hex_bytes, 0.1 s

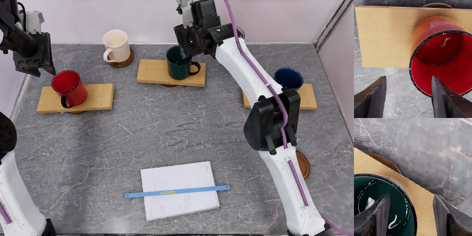R 32 609 613, -34 64 68, 89 0 45, 42. L -396 559 476, -3 92 39, 100 0 9, 40. Camera 718, 0 87 49, 100 1 0

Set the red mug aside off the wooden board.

8367FF7D97FC8267FB801800800800800800800845
